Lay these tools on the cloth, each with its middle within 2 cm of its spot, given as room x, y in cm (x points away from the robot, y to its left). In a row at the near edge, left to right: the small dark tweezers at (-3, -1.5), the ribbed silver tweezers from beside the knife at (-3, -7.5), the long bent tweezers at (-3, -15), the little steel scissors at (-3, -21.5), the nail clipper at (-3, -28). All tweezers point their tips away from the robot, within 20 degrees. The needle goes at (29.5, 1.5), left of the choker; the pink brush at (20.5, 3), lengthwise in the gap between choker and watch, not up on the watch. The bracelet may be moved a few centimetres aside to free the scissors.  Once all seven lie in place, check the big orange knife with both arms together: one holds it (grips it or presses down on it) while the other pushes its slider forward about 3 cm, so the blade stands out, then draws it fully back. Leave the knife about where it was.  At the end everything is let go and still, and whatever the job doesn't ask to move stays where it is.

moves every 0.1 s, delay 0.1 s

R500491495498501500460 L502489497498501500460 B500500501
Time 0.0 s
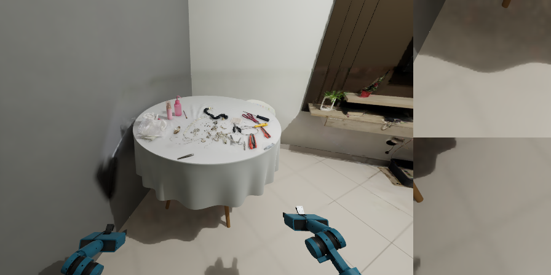C532 R607699385501566575600499499072e612660255 L396713371498567574600502500072e391663241 E500532

R501482492496502500460 L504480493495501500460
R502466485494504500472e519493512 L508461488493502500472
R502454479491505500488e524490520 L512445485491504500488
R504447477490505500495 L513439485490505500500
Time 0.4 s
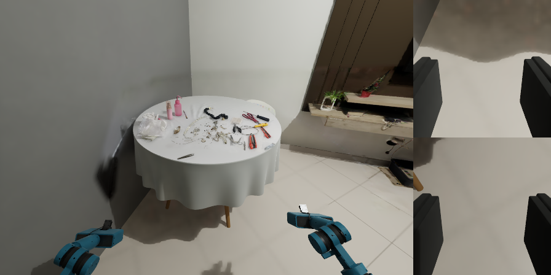C532 R607690378505573568600499494036e615658258 L398700367500574567600503497036e392663245 E500532

R502444477490505501500 L515441482489505500500
R500467490496503501500e512489523 L508464494495502500500
R500467490496503501500e514479519 L522464482487501494500e642451557
R504477489495502499500 L518472488493500495500e564455528
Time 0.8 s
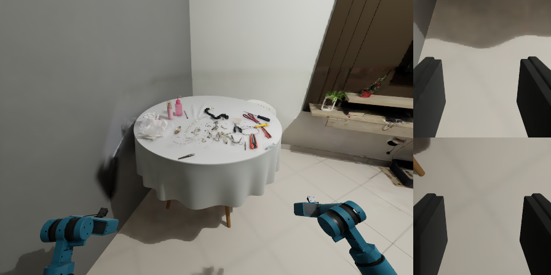C532 R607672370507581558599500488033e619653268 L401680362502582557599505490034e420658259 E500532

R501464489495503501500 L514460497494501498500
R501475488495503501500 L506475490493502500500
R499486501 L503485500503501500500
R501476488495503501500e503472505 L507474490493502500500
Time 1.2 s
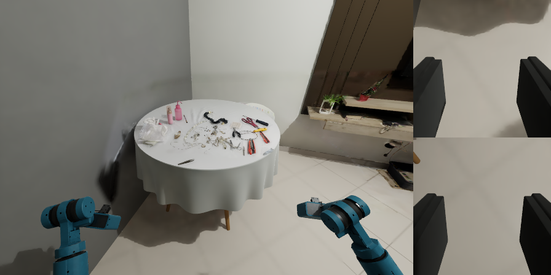C532 R613666369508585553599499485033e626647275 L410672362504585553599502489033e440647272 E500532

R501476488495503501500e504472505 L507474489495501500500
R501465490495503501500 L508460496494502500500
R502476488495503500500 L506475488493502500500
R500489501 L502487499503500500500
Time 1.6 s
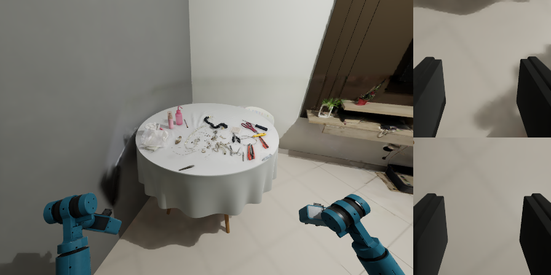C532 R608666362510589544598499481033e621646275 L407670356505590544599501485033e434645273 E500532

R501477487494502501500 L507474489494502500500
R501475488495502501500 L507474488495502500500
R500465490496503502500 L508462494494502501500
R502476487494503501500 L507474488495501500500
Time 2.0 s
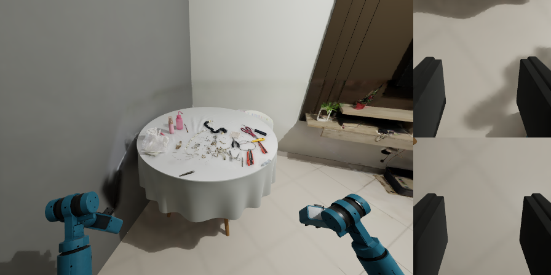C532 R610667355510592539597499478033e622646273 L411669352506592539598502482033e436645273 E500532

R500467488495503502500 L508461493495502500500
R500475488495503502500 L506472489496502500500
R499466489495503502500 L508460493497503501500
R502454478491505503500 L512447481491504502500
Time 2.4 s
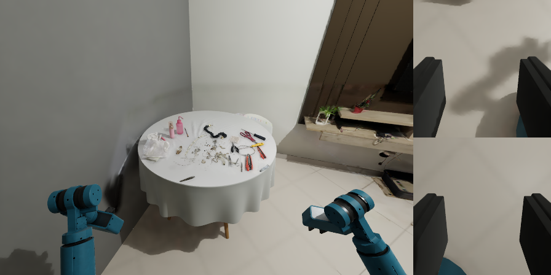C532 R610666351509595530596499473033e619645278 L413666351506595531598501479033e435643280 E500532

R500445478491506504500 L513435485492504502500
R499460485494504503500 L510451489495503501500
R499473492497502502500 L507466494497502501500
R500486495 L504484495
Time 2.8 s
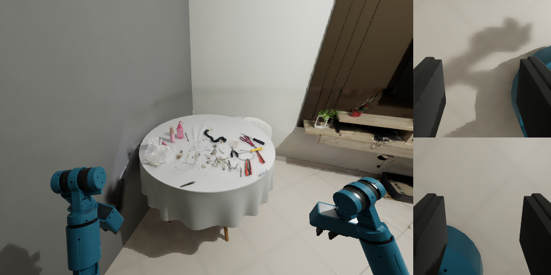C532 R608659340507598518594499466033e614643283 L416655344505598519596501472033e433638289 E500532

R500495501e496492496 L501496499e501492495
Re497493493 Le501494492
R499498500 L501499498
hold
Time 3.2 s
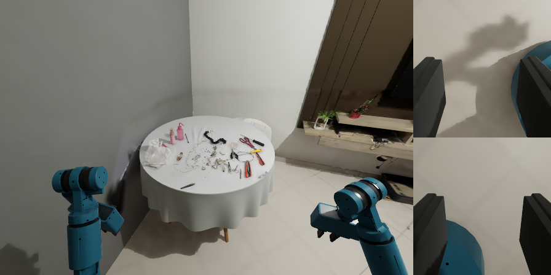C532 R606664343507598517594500466033e611648286 L414660344504598518596501472033e432643290 E500532

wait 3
B505500501
B510500501
B515500500
B518500500
B519500500
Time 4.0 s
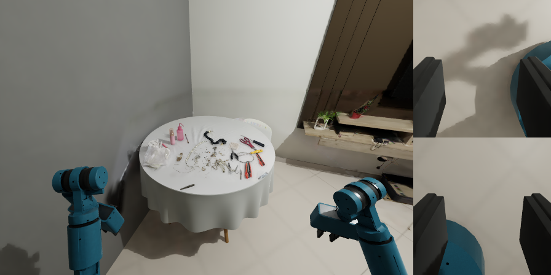C532 R606665343507598517594500466033e610648286 L414660345504598518596501473033e432643291 E500532

B519499500
B519499500
B519499500
B519499501
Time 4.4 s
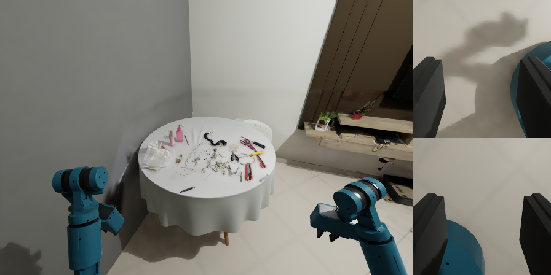C532 R610660344507598517594500466033e614644287 L418656346504598518596501473033e436639291 E500532

B519499501
B519499500
B519499500
B519499501
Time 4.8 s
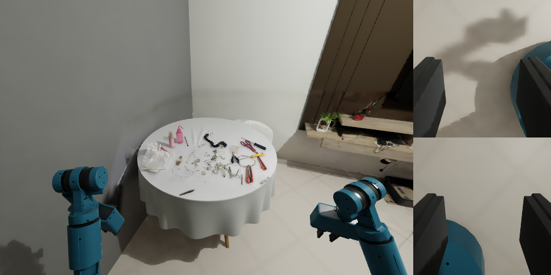C532 R611663340507598517594500466033e616646283 L419658342504598518596501473033e437641287 E500532

B519498500
B520498500
B520498500
B520499500
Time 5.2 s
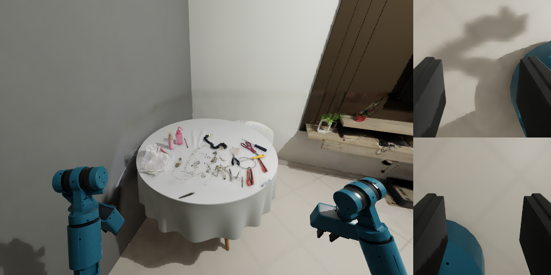C531 R609660342507598517594500465033e613643284 L416655345504598518596501472033e434638290 E500532

B519499501
B519499501
B519499500
B519498500
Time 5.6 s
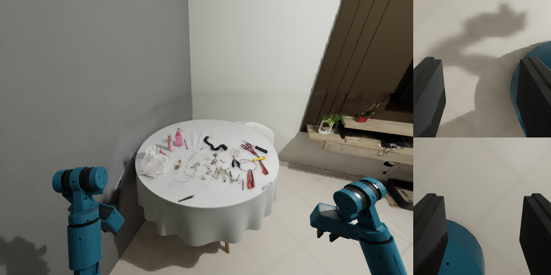C532 R612667344506598517594500467033e617650287 L420662344504598518596501474033e438645290 E500532

B519498500
B519498501
B519499501
B519499500
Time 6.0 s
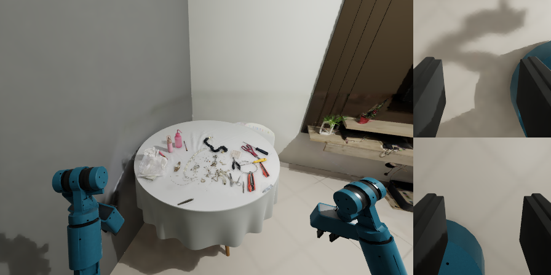C532 R609663342507598517594500466033e614646284 L417658343504598518596501473033e435641289 E500532

B519499500
B519499501
B519498500
B519498500
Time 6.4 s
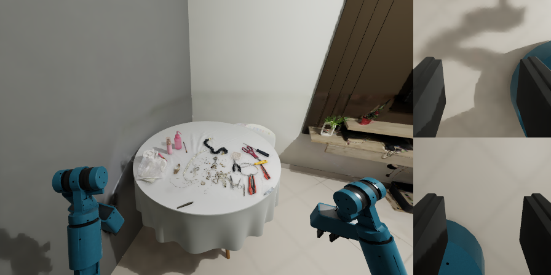C532 R612661340507598517594500466033e617645283 L420657342504598518596501472033e438640288 E500532

B519498501
B519499500
B520499500
B520499500
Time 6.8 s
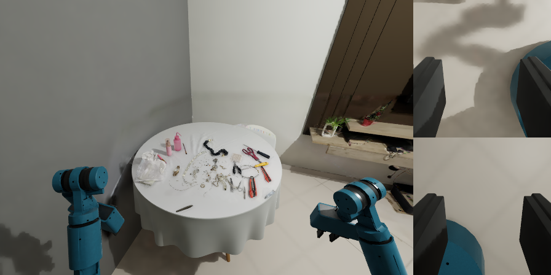C532 R610661343506598517594500466033e615644286 L418656344504598518596501473033e436639290 E500532

B520499500
B519499501
B519498501
B519498500
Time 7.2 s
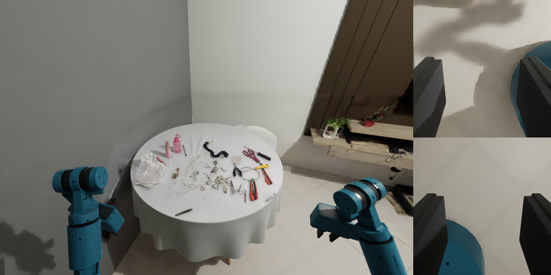C532 R609663339507598517594500466033e614647282 L417659341504598518596501473033e435642287 E500532

B519498500
B519498500
B519499500
B519499500
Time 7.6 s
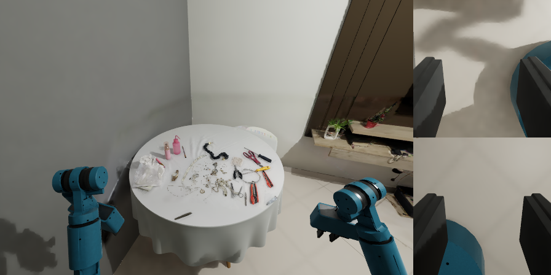C532 R614663346506598517594500467033e618647289 L421659346504598518596501474033e440641292 E500532

B519499501
B519499501
B519499501
B519498500
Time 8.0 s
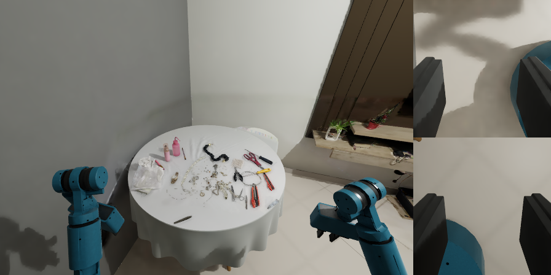C532 R609662341507598517594500466033e614646283 L417658342504598518596501473033e435640288 E500532

B519498500
B519498500
B520499500
B520499501
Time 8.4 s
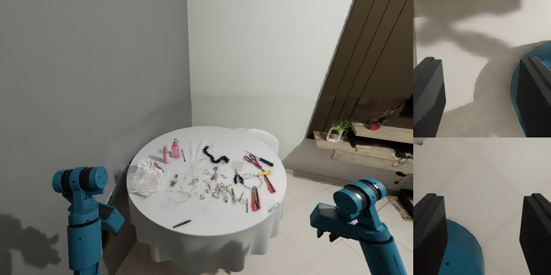C532 R608663340507598517593500465033e612646282 L416658344504598518596501471033e433641289 E500532

B520499501
B519499500
B519499500
B519498500
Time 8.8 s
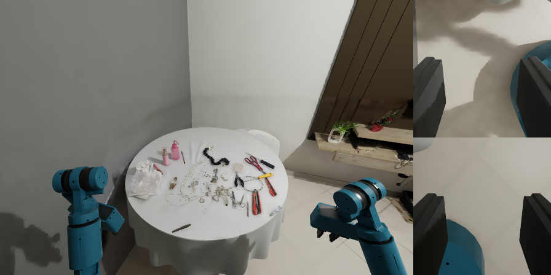C532 R609660339507598517594500466033e614644282 L417656340504598518596501473033e435639285 E500532

B519498500
B519498501
B519499500
B519499500
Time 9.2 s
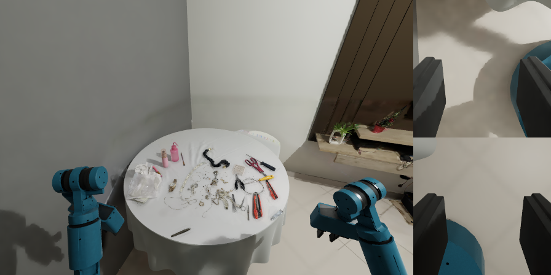C532 R612660342507598517594500466033e617644285 L420656343504598518596501473033e438639288 E500532

B519499501
B519499501
B519498500
B519498500
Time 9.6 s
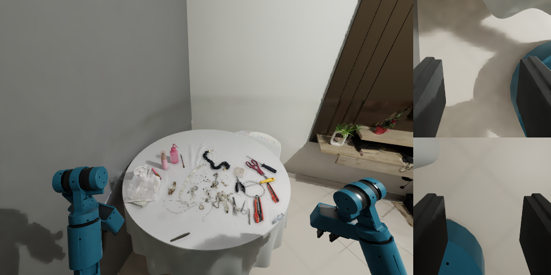C532 R612662341506598517594500467033e617646283 L420658340504598518596501474033e439641286 E500532

B519498500
B519499500
B520499500
B520499500
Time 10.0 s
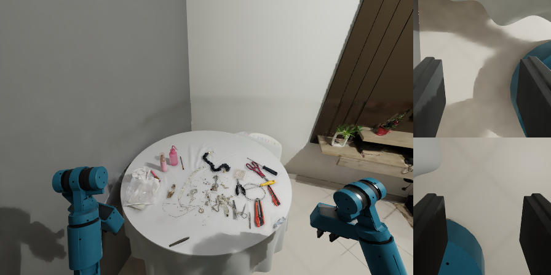C532 R606664337507598517594500466033e610647280 L414659339504598518596501473033e432642285 E500532

B520499501
B519499501
B519498500
B519498500
